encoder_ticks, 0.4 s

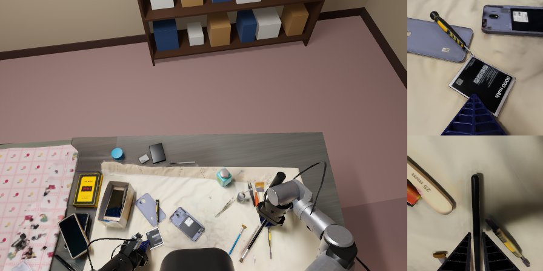R joints -51 -62 62 -76 -89 69 -30, 326 -308 18, -13 12 -98, -64 -77 -1, 17. L joints 18 52 -27 -114 38 15 100, 279 200 15, 62 -46 -64, -60 -80 0, 0. Camera 65 -45 1320, 48 -2 -88, -5 -100 -1
1473,1344,2758,1187,1032,2838,1711,17,2250,2640,1741,755,2480,2220,3187,0

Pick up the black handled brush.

1476,1353,2760,1203,1034,2832,1701,0,2250,2640,1741,755,2480,2220,3187,0
